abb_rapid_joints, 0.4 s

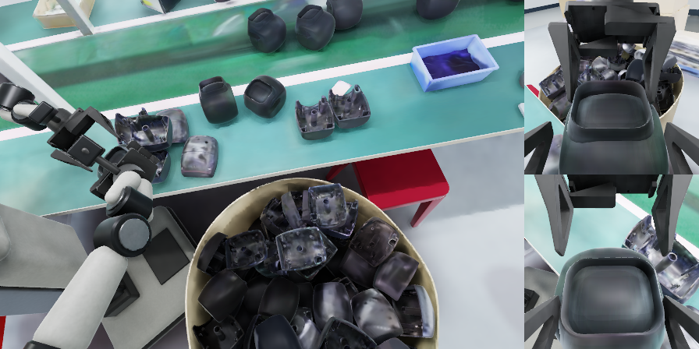R joints -68 86 -70 -134 46 -5 -57, 288 -48 216, -15 82 -55, 97 24 9, 81. L joints -82 84 -105 -136 51 -24 -21, 275 10 223, 26 -95 -20, -97 -25 -9, 89. Camera 408 -480 752, 18 36 -92, 77 -63 -10
T_ROB_R: MoveAbsJ [-68.0,85.9,-70.2,-133.5,45.7,-4.9,-57.1], vmax, fine, tool0;
T_ROB_R: g_MoveTo 81.0;
T_ROB_L: MoveAbsJ [-81.9,83.7,-105.2,-135.7,50.5,-23.8,-21.0], vmax, fine, tool0;
T_ROB_L: g_MoveTo 89.3;

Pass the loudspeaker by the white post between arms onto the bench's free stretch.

T_ROB_R: MoveAbsJ [-65.3,84.7,-69.3,-128.1,48.6,-7.0,-54.4], vmax, fine, tool0;
T_ROB_R: g_MoveTo 39.5;
T_ROB_L: MoveAbsJ [-86.1,97.0,-106.8,-137.1,53.3,-25.0,-34.1], vmax, fine, tool0;
T_ROB_L: g_MoveTo 89.7;
